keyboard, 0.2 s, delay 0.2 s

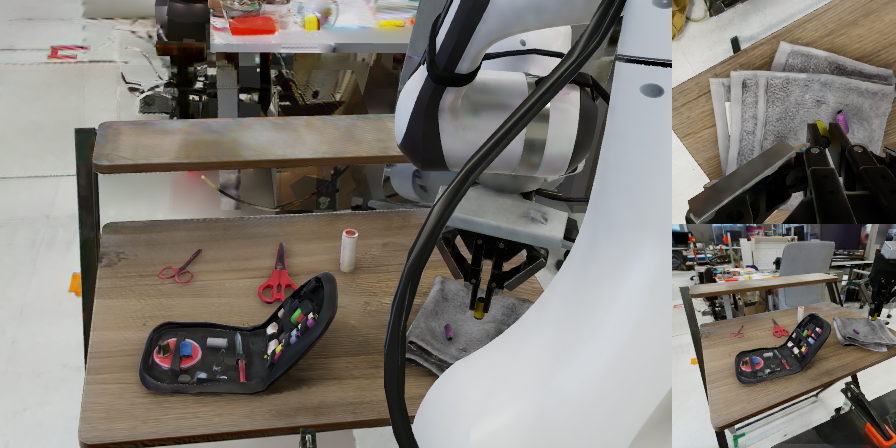R 208 604 787, 0 100 -3, -95 1 32, 11. Camera 704, 3 54 84, 100 -5 0

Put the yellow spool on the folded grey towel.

> d4 f11 w1 x11
